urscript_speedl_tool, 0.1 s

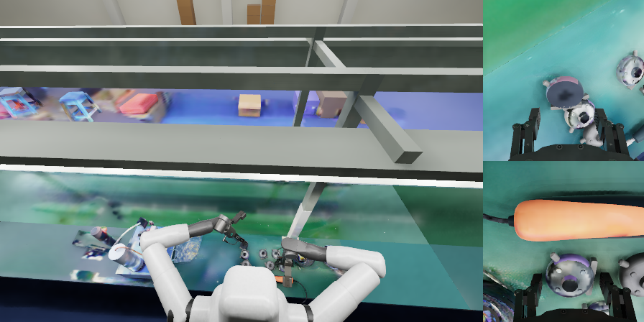R 228 1188 291, 1 100 -4, -100 2 9, 65. L -18 1132 407, 37 93 -1, 79 -33 -52, 62. Camera 1203, -1 72 69, 100 1 0

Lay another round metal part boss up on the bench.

speedl(in_tool([0.000, 0.000, 0.000, 0.00, 0.00, 0.00]), a=5) # right
rq_move(26) # right
speedl(in_tool([0.003, 0.001, 0.030, 0.04, 0.05, -0.05]), a=5) # left
rq_move(35) # left
